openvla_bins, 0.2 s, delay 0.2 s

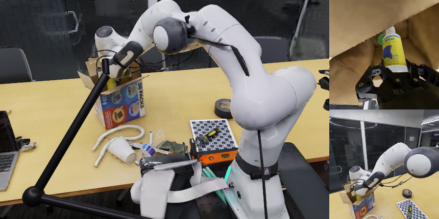R -262 -151 1390, -6 48 88, -98 15 -15, 66. Camera 922, 0 -80 -60

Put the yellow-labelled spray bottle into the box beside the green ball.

128 128 128 128 128 128 255
